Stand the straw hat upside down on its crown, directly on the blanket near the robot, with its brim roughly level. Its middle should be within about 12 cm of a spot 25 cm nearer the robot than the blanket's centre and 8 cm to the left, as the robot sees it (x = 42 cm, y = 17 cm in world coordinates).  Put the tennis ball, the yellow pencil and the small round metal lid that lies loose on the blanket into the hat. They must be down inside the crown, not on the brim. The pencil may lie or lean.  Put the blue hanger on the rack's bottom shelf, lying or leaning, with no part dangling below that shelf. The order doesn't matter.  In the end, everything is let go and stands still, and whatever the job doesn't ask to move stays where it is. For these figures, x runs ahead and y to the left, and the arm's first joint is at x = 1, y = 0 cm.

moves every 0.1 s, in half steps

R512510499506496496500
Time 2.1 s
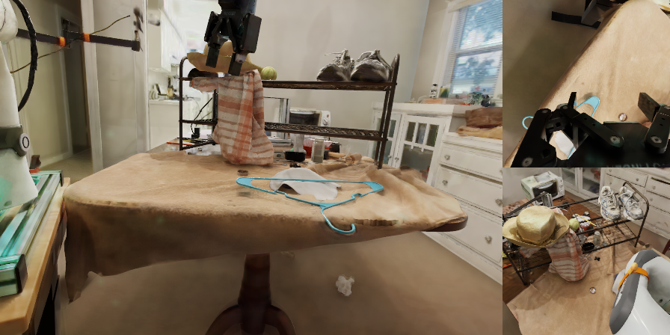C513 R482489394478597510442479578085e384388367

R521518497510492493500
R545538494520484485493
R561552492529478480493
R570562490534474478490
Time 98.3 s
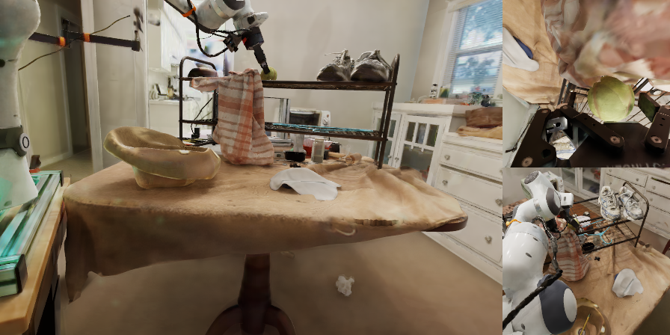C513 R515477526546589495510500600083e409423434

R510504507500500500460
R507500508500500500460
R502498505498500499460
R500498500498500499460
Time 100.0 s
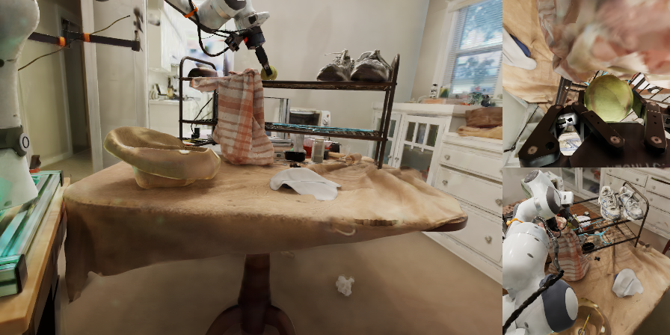C513 R516474527547588496509500600063e410424434

R477384454499504502490
R468398431500510504490
R459426411502516505490
R451460399501518507490
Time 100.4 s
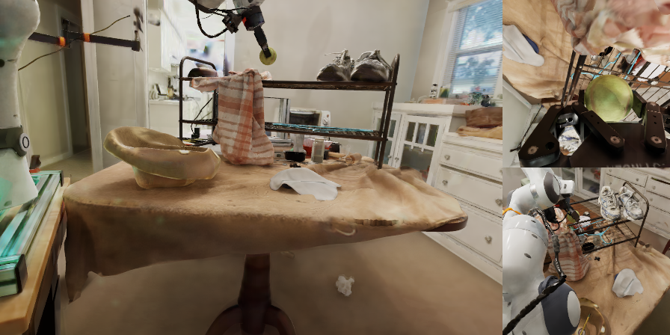C513 R513459521545589496513498599063e408417430

R442494390502522510490
R435512387502526510490
R432520384504526511490
R446518412504520506490
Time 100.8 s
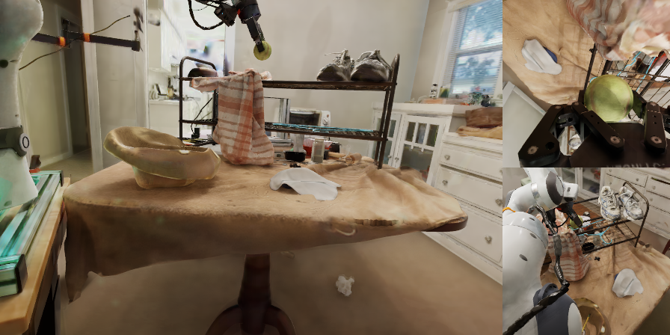C513 R507459508540591492524498597063e402407421

R446520412506518507490
R445522409508520506490
R442524399508522506490
R451518419506518505490
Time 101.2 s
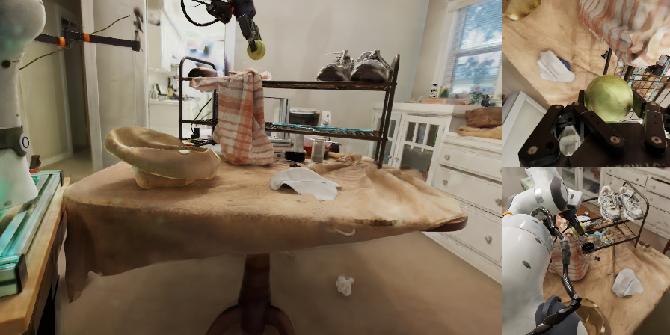C513 R502460497536593490533497594063e398400413

R447522419508518506490
R442528419508520506490
R438534410508524506490
R447528428508518506490
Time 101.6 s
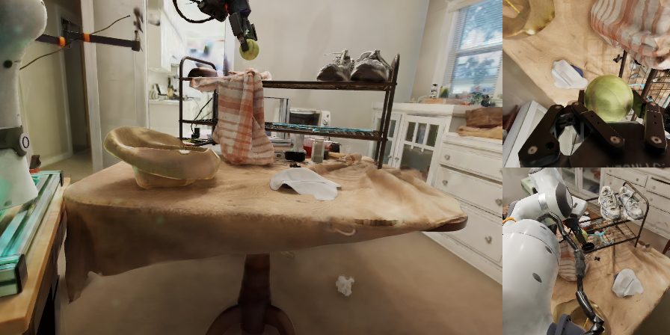C513 R495462488532594489542497591063e396395404

R443534428508518506490
R439538426510520507490
R433546419510524507490
R446538436509518504490
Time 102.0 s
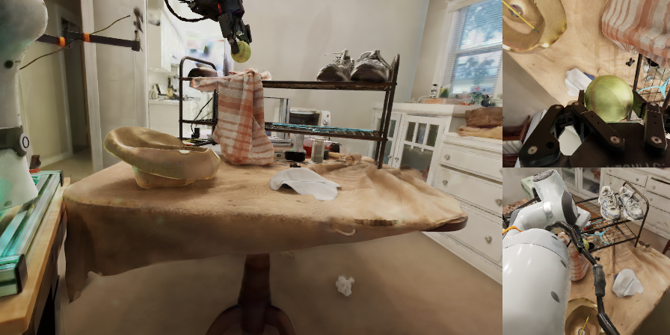C513 R489466479527596489551496586063e394391394

R442542439509518504490
R436548438511520505490
R429558433510524507490
R441548447509518504490
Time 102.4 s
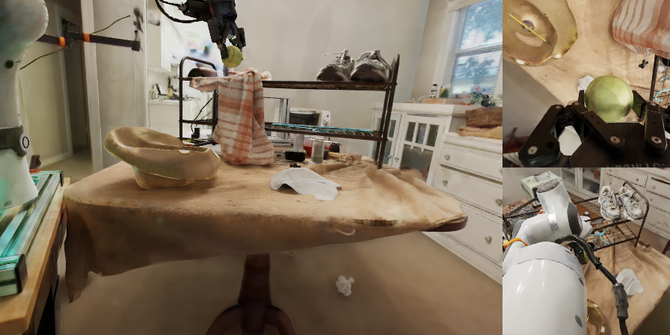C513 R482472471522597489559496581063e393389386

R437552450509518504490
R432556452511520505490
R425566448510524507490
R438552458509518504490
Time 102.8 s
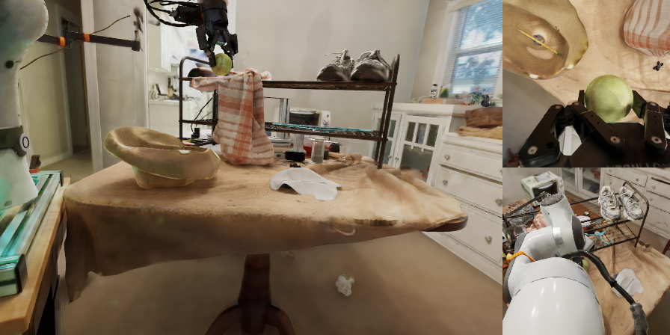C513 R475479465517598489567496574063e392388378

R438554458509518504490
R434558457511520505490
R427568452510524507490
R442554458509518504490
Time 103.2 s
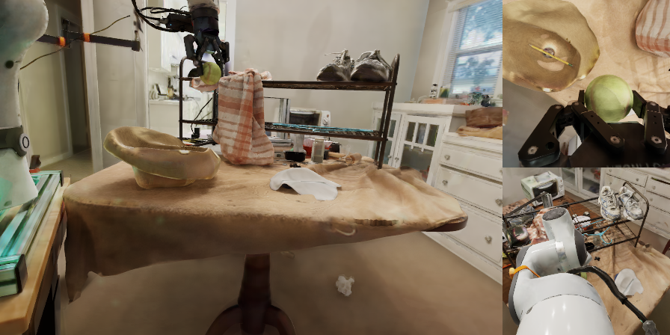C513 R468486460513599491574497568063e391388372

R438556457509520504490
R437558454511522505490
R429566448511524505490
R442554458509518504490e481504445
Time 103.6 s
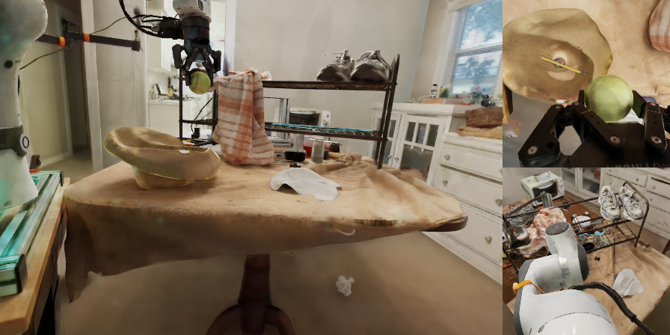C513 R461493455509599492580498560063e390388367

R438554457509518504490e479504444
R434558457511522505490
R428564454510524507490
R436554462510520507490
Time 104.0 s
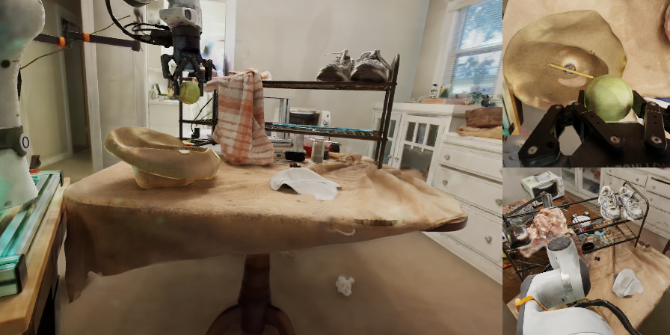C513 R454501450506600494585498553063e388388362

R439548466510518507490
R445540471510518507490
R448538474510516507490
R452534476508516506490
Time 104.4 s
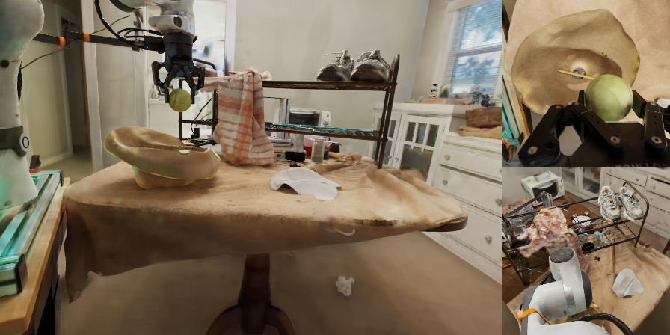C513 R449506446503600495588499548063e388389359

R454530479508514506490
R459526484509512504490
R461524484509512504490
R463522485507510503490
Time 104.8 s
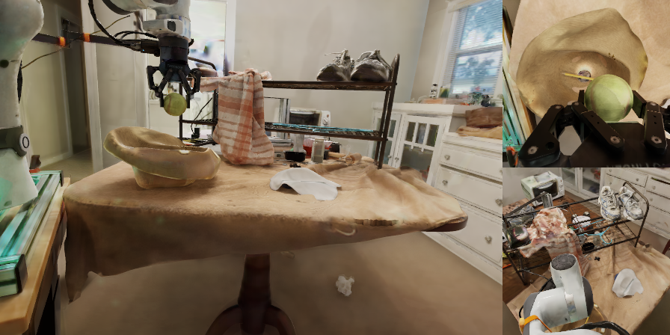C513 R447509444502600497590500544063e387389357

R463522485506510505490
R464522488506510505490
R469518490507508503490
R473516492505508502490
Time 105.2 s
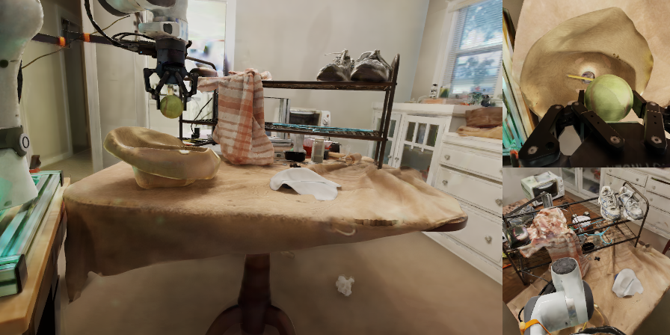C513 R445510443501600497591500542063e387390355

R475512493505506502490
R476510494505506502490
R478510495505506502490
R478510495505506502490
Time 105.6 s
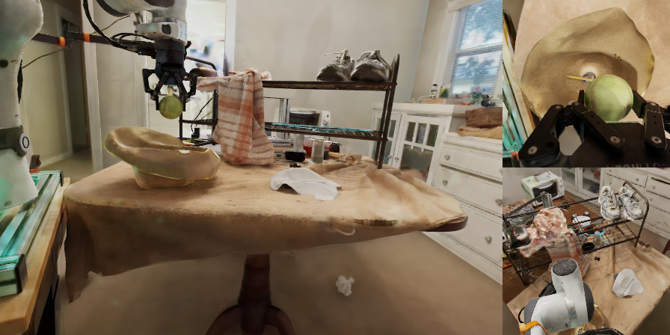C513 R444511443501600498591500541063e386390355

R480508495504504502490
R486504498
R492502499
hold
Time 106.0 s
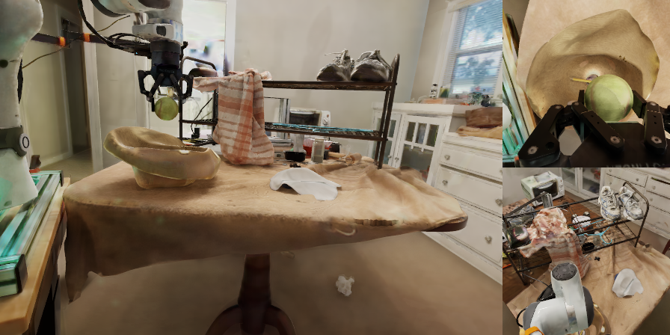C513 R442512442500600500592500540063e386390353

hold
hold
hold
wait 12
R504498502
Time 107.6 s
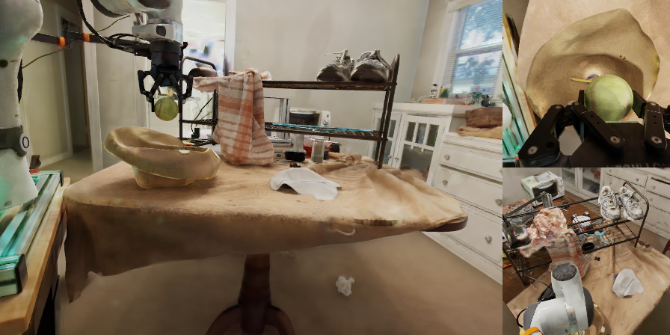C513 R442512442500600500592500540063e386390353

hold
hold
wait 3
R498520499
R500538500
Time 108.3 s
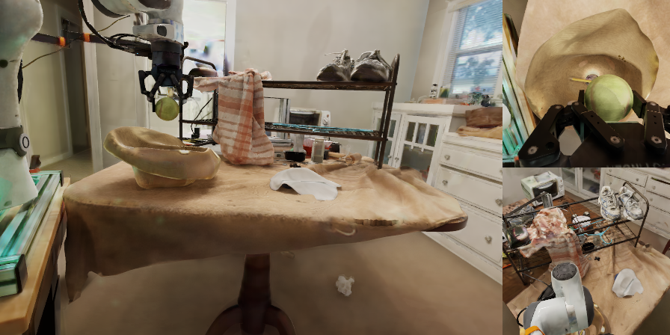C513 R442512443500600500592500540063e386390354

R500568500
R499592497
R498594495
R497598497
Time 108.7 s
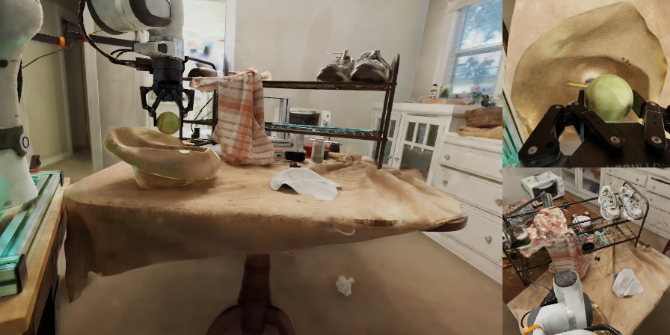C513 R443523443501600499592499539063e389388363

R496596498
R496582500
R496576498
R496566498
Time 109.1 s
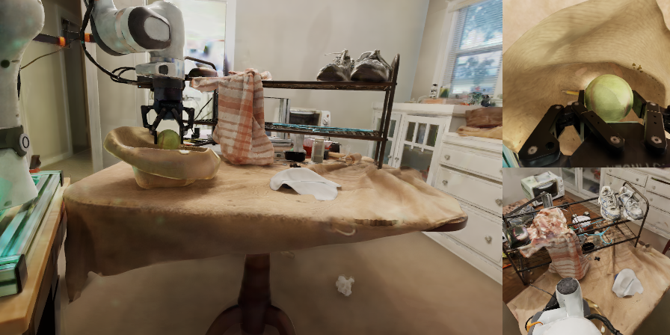C513 R443535443500600499592500539063e392388376

R497556497
R497542497
R495536496
R495530496
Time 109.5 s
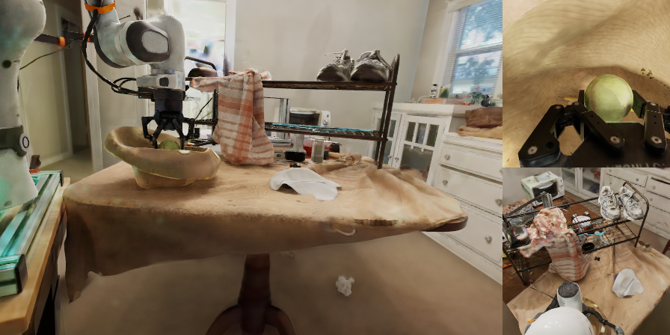C513 R443541443500600499592500539063e394389385

R495526496
R495524496
R495518496
R495516496
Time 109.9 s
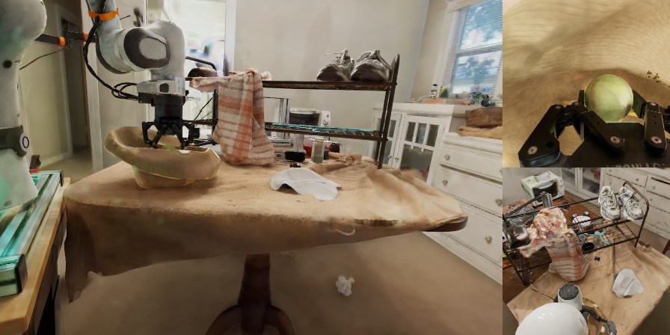C513 R443544443500600499592500539063e394390389

R495516498
R496512498
R495510498
R495508498
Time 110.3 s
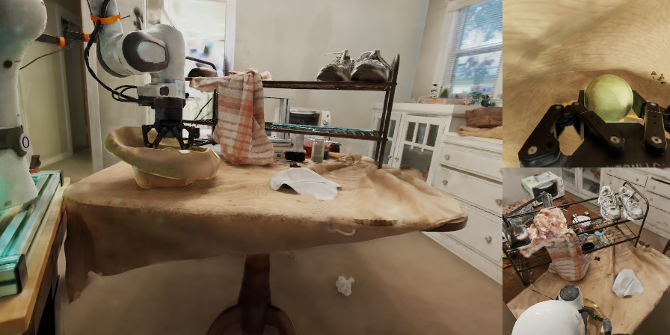C513 R443546442500600499592500539063e394391392

R496504500
R493502501
R493500501502498501514
R493500501502498501513
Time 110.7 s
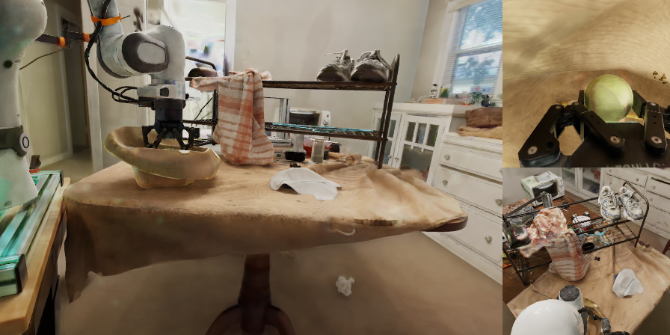C513 R443547442500600499592501539066e394391392

R495500502502498501513
R496500500502498501507
R496500498
R497500497
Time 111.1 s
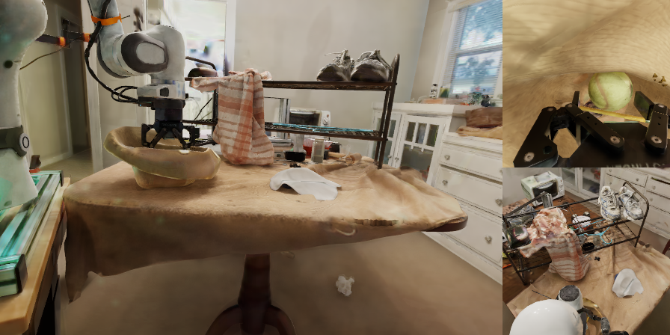C513 R443547443500600499592500540076e394391393

R497500497
R497500497
hold
hold
hold
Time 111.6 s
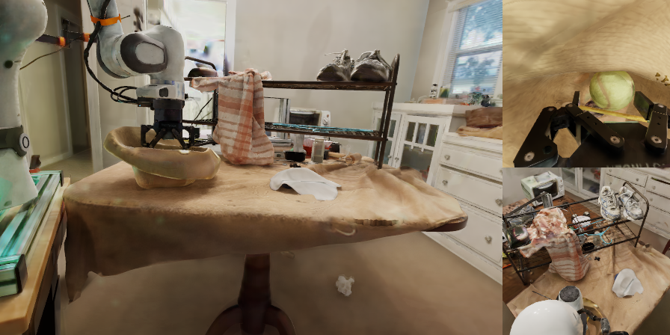C513 R442547443500600499592501540075e394391392

hold
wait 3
R500478500
R500460500
R498424499
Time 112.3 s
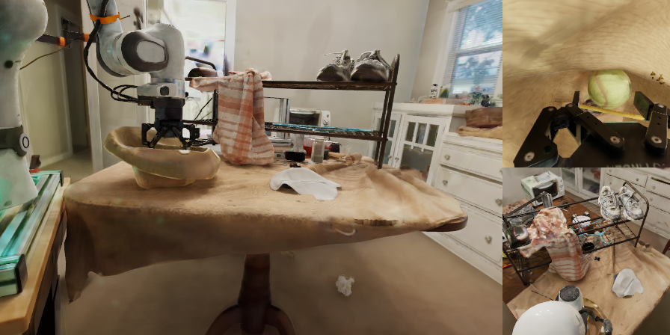C513 R443545443500600500591500541075e394390389

R495394498
R495370498
R500356496
R506350492
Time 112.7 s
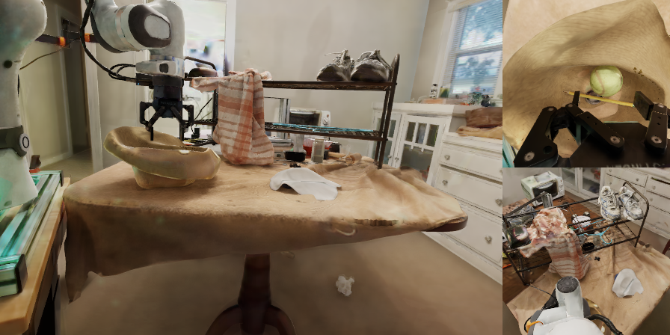C513 R441530444498600500591502542075e392388370

R508352488499504497500
R510354487498504495500
R511358485496506494500
R514398484494506493500
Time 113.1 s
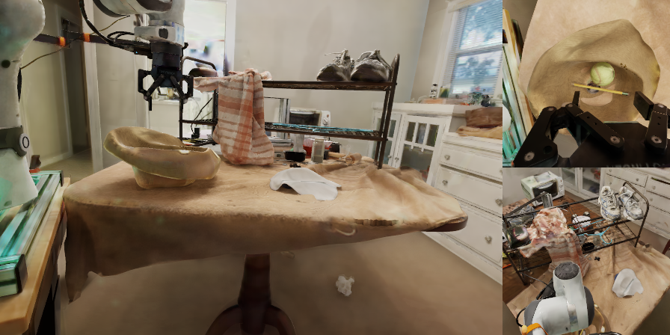C513 R440510445496600503590502543075e387390352

R517436481493506492500e470506469
R518470480493508492500e476500494
R520488480490508493500
R516494483490508493500
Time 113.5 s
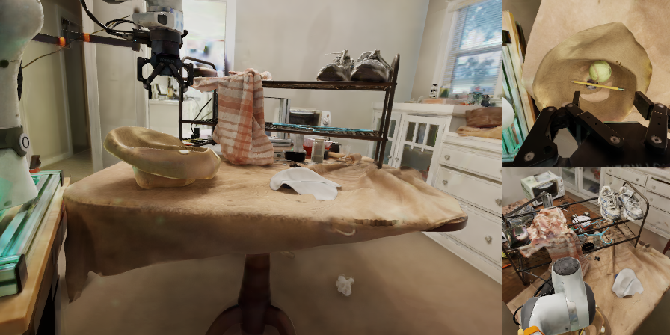C513 R441505444497600504591501542075e385392348

R514496484491506496500
R514496489492506494500
R515498491494504495500
R512498497495502496500
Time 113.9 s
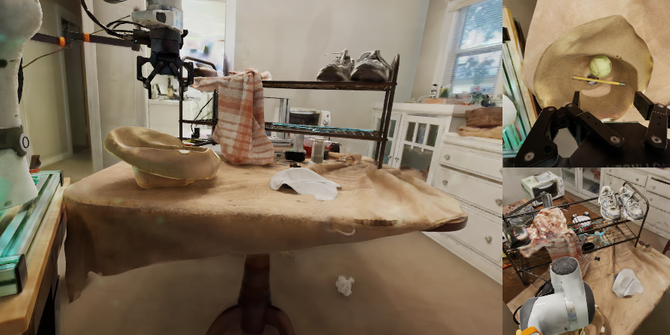C513 R441504442499600501592500540075e384391348

R509500500
R506500501
hold
hold
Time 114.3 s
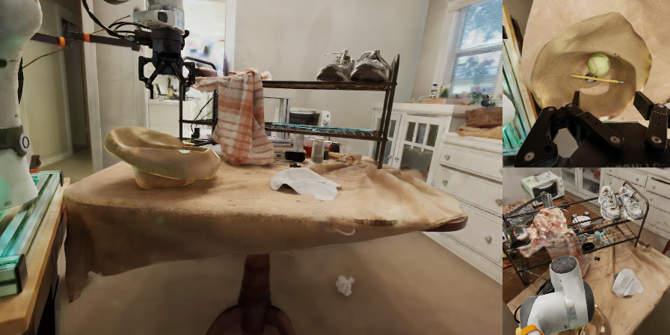C513 R443504442500600499592500540075e384391349

hold
hold
hold
hold
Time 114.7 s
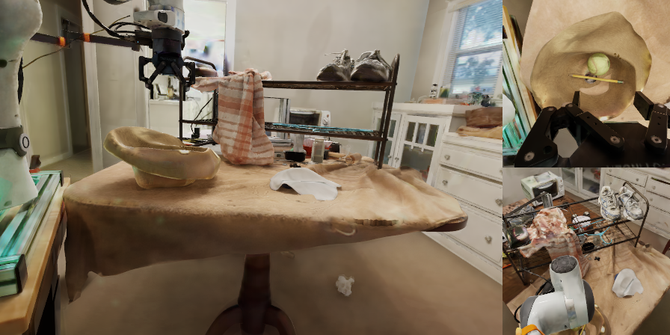C513 R443504442500600499592500540075e384391350

hold
hold
hold
hold
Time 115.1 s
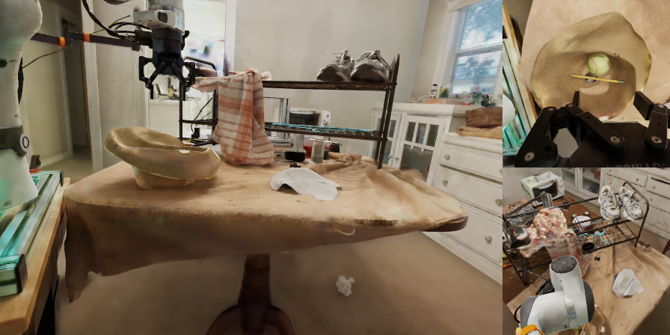C513 R443504442500600499592500540075e384391350

hold
hold
hold
hold
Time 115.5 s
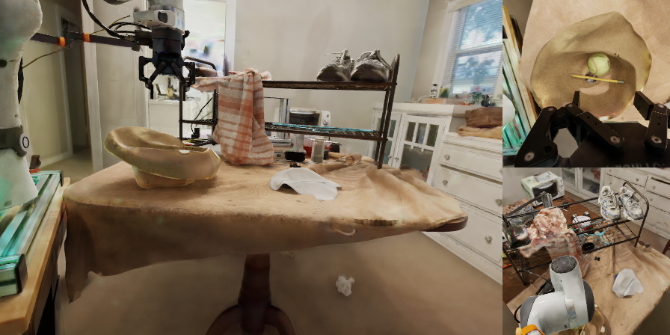C513 R443504442500600499592500540075e384391350

done
